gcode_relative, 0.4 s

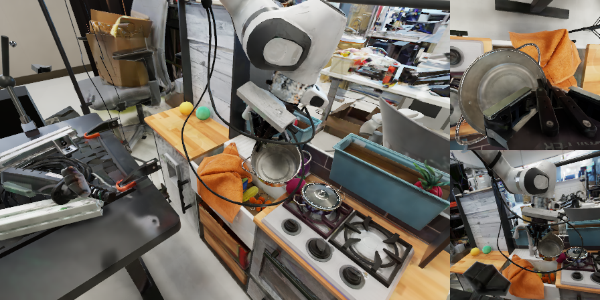R 621 -211 269, -13 25 -96, -6 96 26, 8. Camera 238 -545 633, 50 63 -60, 79 -62 1

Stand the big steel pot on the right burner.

G91 G1 X-11.9 Y-45.7 Z5.7 A-5.9 B2.5 C14.9 S0.4
